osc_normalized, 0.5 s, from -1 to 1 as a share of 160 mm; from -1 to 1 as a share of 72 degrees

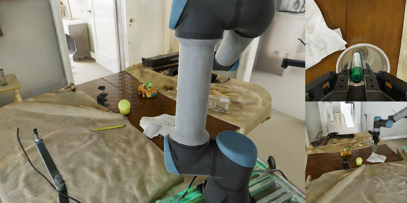R 452 -136 111, 0 0 -100, 34 -94 0, 16. Camera -331 437 652, 78 -39 -49, -45 -89 0

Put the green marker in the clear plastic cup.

[0.002, -0.003, 0.092, 0.000, -0.002, 0.000, 0.36]
